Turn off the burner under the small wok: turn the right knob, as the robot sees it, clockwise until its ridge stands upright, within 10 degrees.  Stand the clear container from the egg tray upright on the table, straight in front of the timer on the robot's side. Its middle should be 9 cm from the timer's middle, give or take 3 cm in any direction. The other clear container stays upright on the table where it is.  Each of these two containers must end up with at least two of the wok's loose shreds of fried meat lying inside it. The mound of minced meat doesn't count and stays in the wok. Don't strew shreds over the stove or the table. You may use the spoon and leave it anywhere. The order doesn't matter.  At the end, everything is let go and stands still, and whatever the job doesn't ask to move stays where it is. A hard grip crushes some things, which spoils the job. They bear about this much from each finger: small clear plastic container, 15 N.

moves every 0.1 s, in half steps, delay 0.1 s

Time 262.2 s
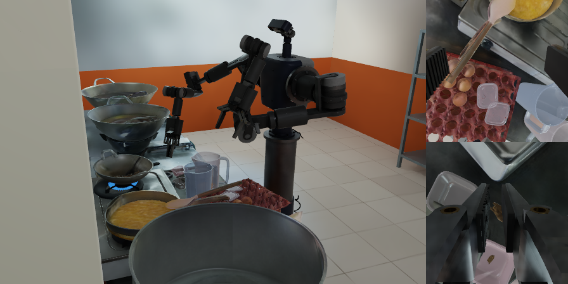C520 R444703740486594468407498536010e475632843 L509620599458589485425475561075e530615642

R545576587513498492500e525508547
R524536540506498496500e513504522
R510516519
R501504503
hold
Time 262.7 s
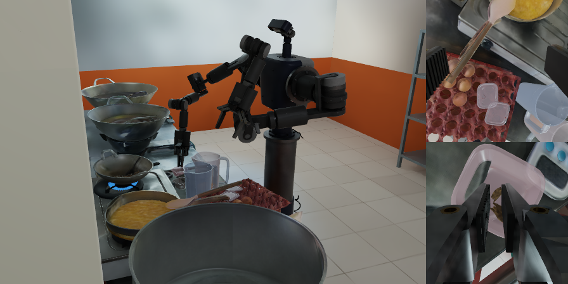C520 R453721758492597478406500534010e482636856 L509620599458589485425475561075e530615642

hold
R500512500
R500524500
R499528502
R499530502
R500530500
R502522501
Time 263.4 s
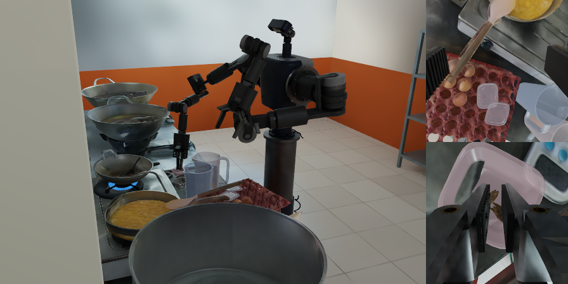C520 R452726758491597477406499534010e482637855 L509620599458589485425475561075e530615642

R502508501500500500514
R500498500500500500509e494488500
R497488501500500500506e489482500
R497482503
R496452501
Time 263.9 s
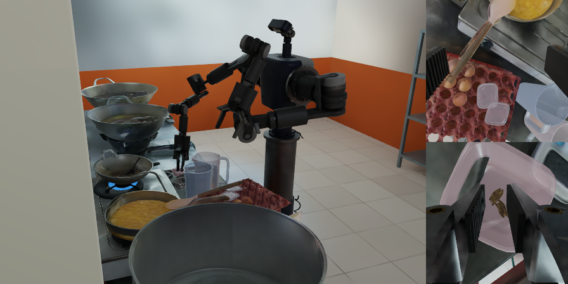C520 R452727758492597477406500533019e482636855 L509620599458589485425475561075e530615642

R496424501
R490412475499500502516
R489414449499500502516
R486414438499500502512
R485414437
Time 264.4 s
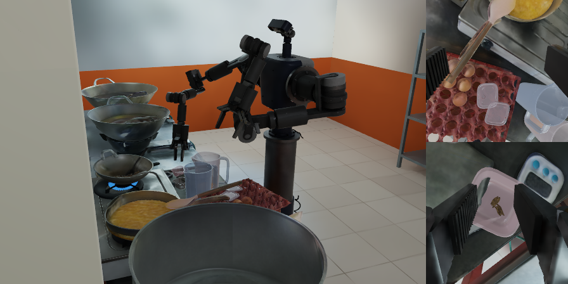C520 R451708753492597478406500534032e476629851 L509620599458589485425475561075e530615642

R485414435e462458440
R486412433e464454436
R483412430
R485412424
R487412423
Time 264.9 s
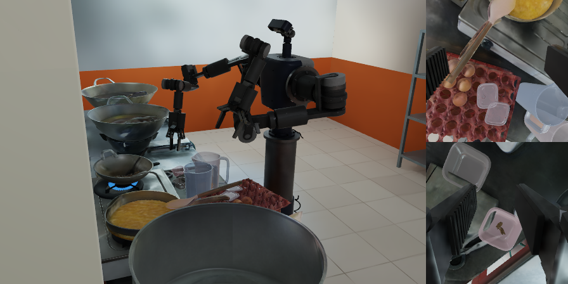C520 R448687737491597479406499535033e468620834 L509620599458589485425475561075e530615642

R488412421
R485412418
R484412415
R491448448
R499482480
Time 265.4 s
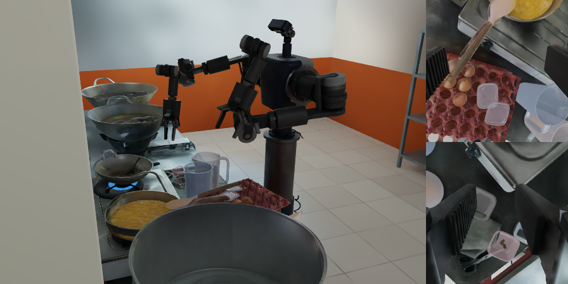C520 R444665718491597478406499535033e464609814 L509620599458589485425475561075e530615642

hold
hold
R491502488497500501500e502504494
R468506452489506502500e506514479
R438514414479514505500e511528459
R418524387476520508500e518540438
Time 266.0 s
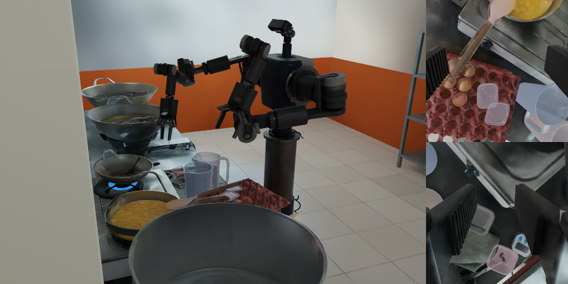C520 R438664710487595472408499538033e465610808 L509620599458589485425475561075e530615642

R405536376473524509500e525546424
R403552375473524509500e534552417
R412570391478524509500e542554413
R431584409485520507500e547550417
R453594425490516505500e548544422
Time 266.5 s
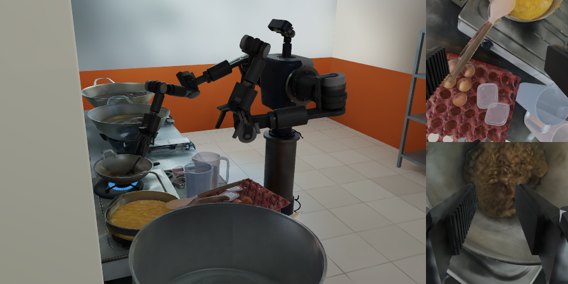C520 R410676681468584456418499557033e472622790 L509620599458589485425475561075e530615642

R474590444492512505500e543536439
R495578462497508503500e535528455
R503552480e524516470
R506520489e509506488
R504504495
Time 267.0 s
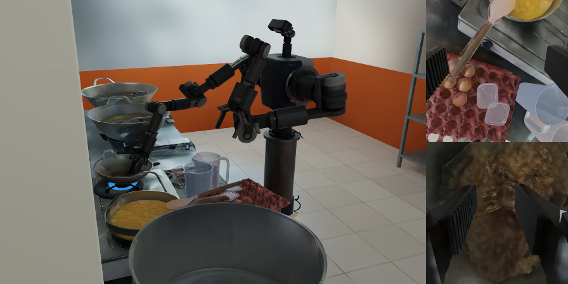C520 R404694670462581455423499564033e481629777 L509620599458589485425475561075e530615642

hold
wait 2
R501510498
R499520496
R501516498
R502510501
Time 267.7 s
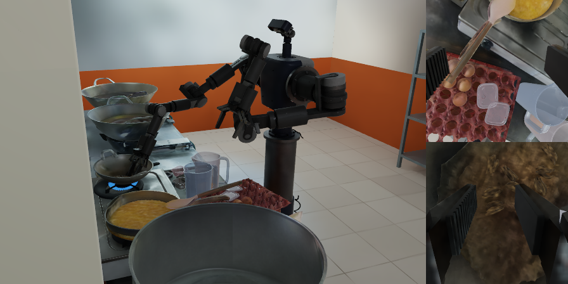C520 R404696669462581455423499564033e481629776 L509620599458589485425475561075e530615642

R502508501500502500495
R500504500500502500495
R500502500500500500495
R502502501500498500495
R502502501500498500495
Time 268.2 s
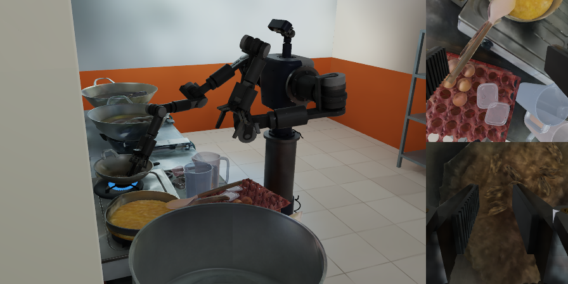C520 R404696669461580455424499564028e482629776 L509620599458589485425475561075e530615642

R499502502500500500495
R499502502500500500495
R500502500500500500495
R500502500500500500495
R501502503500500500495
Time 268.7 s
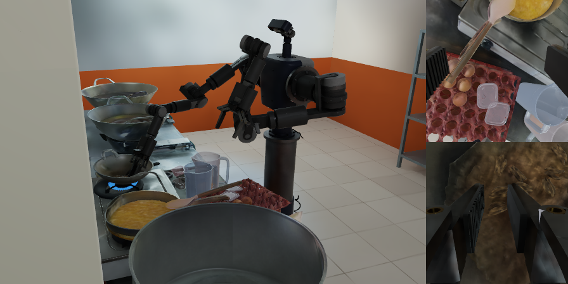C520 R404696668462580454423500564020e482630776 L509620599458589485425475561075e530615642

R501502503500500500495
R500502500500500500495
R499502502500500500495
R501502503503500499495
R500500500500500500495
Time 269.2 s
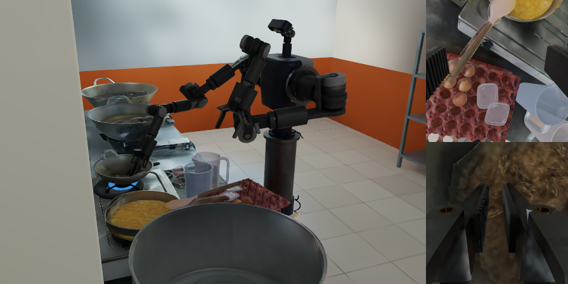C520 R404696668462580454423500564012e482630776 L509620599458589485425475561075e530615642

R501498498500500500495
R502502501500500500495
hold
hold
hold
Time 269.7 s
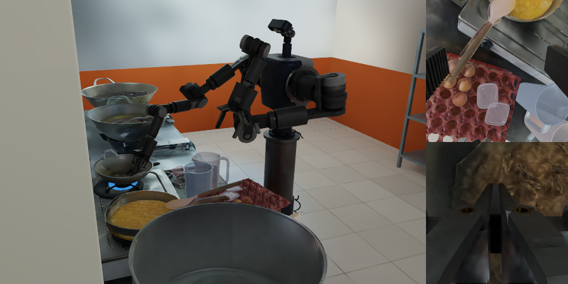C520 R404697668462580454423500564000e482630776 L509620599458589485425475561075e530615642

hold
R496484501
R493470502
R511458523
R527448544
R527444554
R527438554
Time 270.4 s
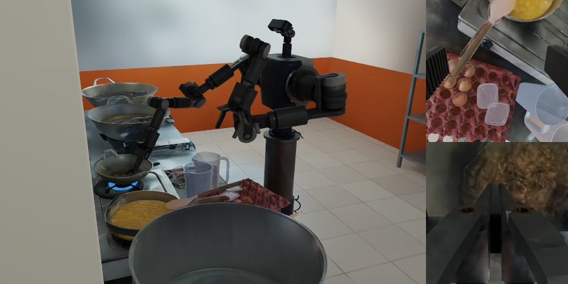C520 R408687674462581455423500564000e479631784 L509620599458589485425475561075e530615642

R528436557
R528438557
R528432559
R527426561
R530426564
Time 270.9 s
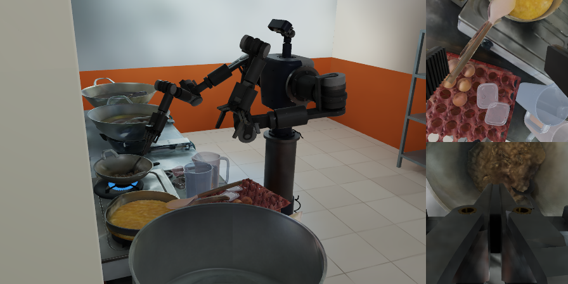C520 R418671690463581455423500564000e474633799 L509620599458589485425475561075e530615642

R532428565
R532434569
R535432572
R537434573
R537434573e480462561
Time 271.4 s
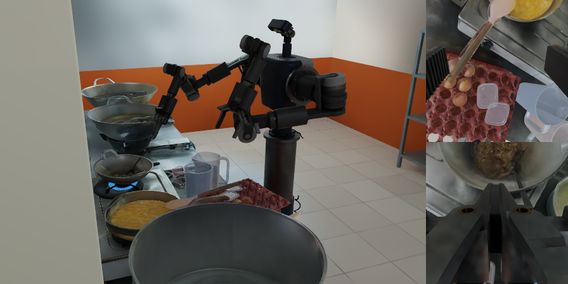C520 R428654707463581455423500564000e470629812 L509620599458589485425475561075e530615642

R520460544e486470539
R497484514
hold
hold
R503500499500500500530
R503500499500500500530
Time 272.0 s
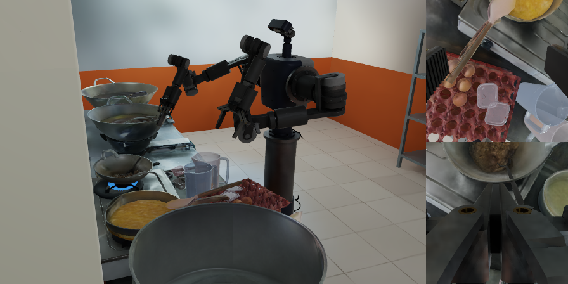C520 R432646715461580455423499564003e467624820 L509620599458589485425475561075e530615642

R500500500500500500523
R500500500500500500506
hold
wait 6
R494502494500502500500e500500494
R479508475496508499500e502504482
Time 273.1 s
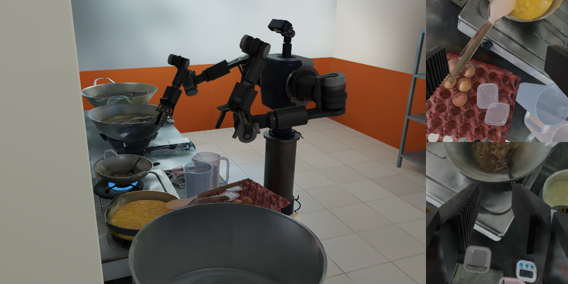C520 R432646715461580455423499564028e467624819 L509620599458589485425475561075e530615642

R460518452491514495500e505508463
R446532432489518494500e508512448
R436546417489524496500e512514432
R435562410491526497500e519516420
R435576408494524498500e524516411
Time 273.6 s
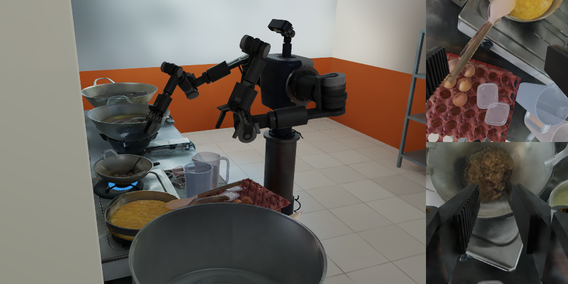C520 R416653700455577455436507577028e470626807 L509620599458589485425475561075e530615642

R443588411496524499500e530514407
R456594416497522501500e533512408
R467598422502516507500e538508412
R480596431505512508500e541506417
R494588440505508508500e541504421
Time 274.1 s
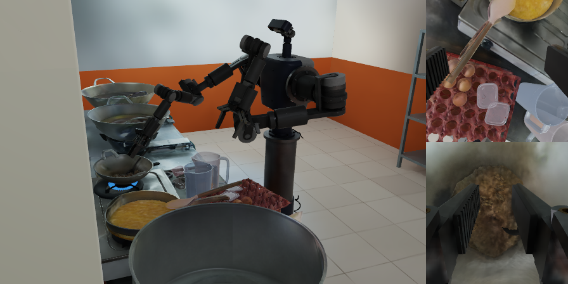C520 R401676679443574464453507588028e477629785 L509620599458589485425475561075e530615642

R506578449505504508500e539502433
R511566459506502506500e535500445
R511546470505500504500e526498456
R511528481503500503500e518498475
R507510492e506498489
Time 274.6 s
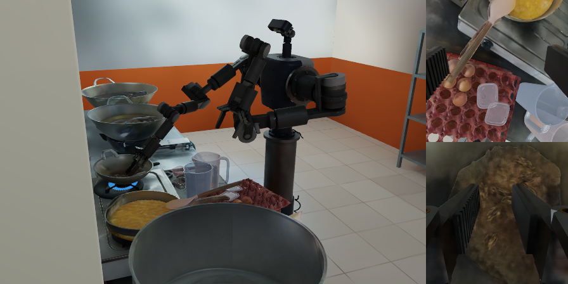C520 R400692669437571469456500590028e485630771 L509620599458589485425475561075e530615642

R503502497
hold
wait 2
R499510502
R497520501
R499518502
